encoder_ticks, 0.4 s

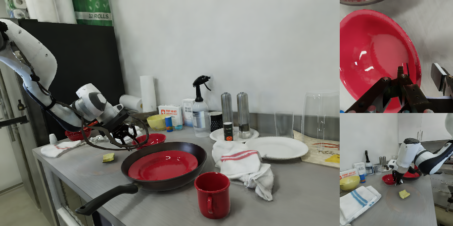R joints 19 28 -3 -110 -42 151 -10, 681 157 43, 40 -23 -89, -78 41 -46, 34. Camera 205 -622 373, 67 71 -21, 70 -70 -14
2264,2365,2010,801,1571,3766,1931,34

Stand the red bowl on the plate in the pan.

2260,2370,2012,810,1573,3769,1929,0
